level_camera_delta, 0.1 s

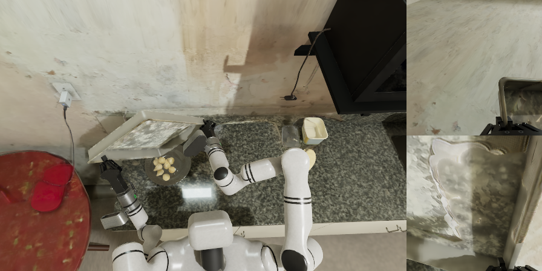R -4 833 531, -20 41 89, 64 -63 44, 8. L -354 756 336, -43 -63 65, 86 -50 8, 8. Camera 1071, -1 87 49, 100 1 0

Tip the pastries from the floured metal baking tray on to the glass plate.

R509510503502496507492 L521494493502498507492
